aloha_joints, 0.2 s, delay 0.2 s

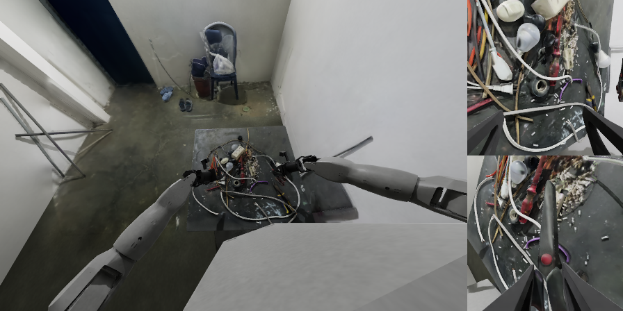R joints 4 -68 41 101 -82 -29 10, 378 -292 149, 26 59 -76, 25 -80 -54, 31. L joints 17 43 -53 -99 99 40 -21, 449 53 166, 16 -63 -76, -16 -78 61, 89. Torso joints -67. Base. Head -17 63. Camera 176 40 923, 44 -13 -89, -29 -96 0
[0.288, 0.753, -0.926, -1.728, 1.733, 0.692, -0.363, 0.99, 0.070, -1.186, 0.707, 1.770, -1.432, -0.501, 0.168, 0.34, -0.067, 0.000, 0.000, 0.000, -0.297, 1.094]

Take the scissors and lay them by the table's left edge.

[0.288, 0.766, -0.961, -1.676, 1.764, 0.642, -0.099, 0.99, 0.074, -1.111, 0.674, 1.723, -1.573, -0.476, 0.294, 0.00, -0.067, 0.000, 0.000, 0.000, -0.297, 1.094]
